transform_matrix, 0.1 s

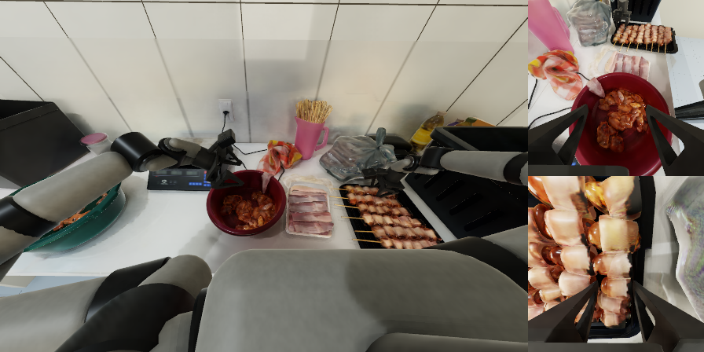R 472 -434 32, 1 11 -99, 99 -13 0, 53. L 402 140 212, 14 -78 -61, -99 -17 -1, 89. Base. Camera 64 62 539, 70 -1 -71, 0 -100 1
right matrix: 0.125 0.992 0.012 0.472 0.986 -0.126 0.109 -0.434 0.110 -0.002 -0.994 0.032; gripper: 0.053
left matrix: 0.095 -0.986 0.139 0.402 -0.607 -0.168 -0.777 0.140 0.789 -0.010 -0.614 0.212; gripper: 0.089
base: 0.000 0.000 0.000

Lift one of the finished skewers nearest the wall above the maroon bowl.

right matrix: 0.122 0.992 0.011 0.473 0.986 -0.122 0.111 -0.432 0.111 -0.002 -0.994 0.027; gripper: 0.054
left matrix: 0.094 -0.986 0.140 0.402 -0.608 -0.168 -0.776 0.140 0.789 -0.012 -0.615 0.212
